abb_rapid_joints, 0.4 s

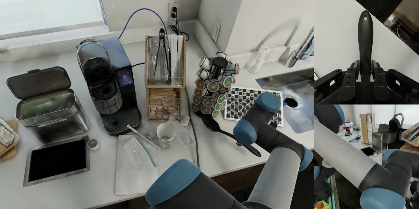R joints -239 -65 90 -114 -90 84, 438 -475 76, -1 0 -100, -60 80 1, 24. Camera 142 -1 912, 57 -15 -80, -27 -96 -1
MoveAbsJ [-239.2,-65.4,89.7,-114.0,-90.2,83.8], vmax, fine, tool0;
g_MoveTo 23.6;

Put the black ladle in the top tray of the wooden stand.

MoveAbsJ [-239.2,-75.1,85.3,-102.5,-86.4,89.7], vmax, fine, tool0;
g_MoveTo 0.0;
